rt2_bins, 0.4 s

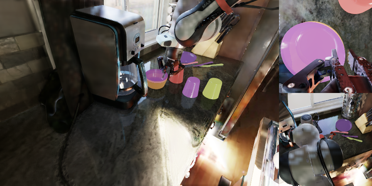R 568 -32 69, 13 2 -99, -98 -17 -13, 24. Camera 263 537 442, 51 -61 -61, -75 -66 2

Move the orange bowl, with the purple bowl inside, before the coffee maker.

0 128 128 128 128 128 128 186
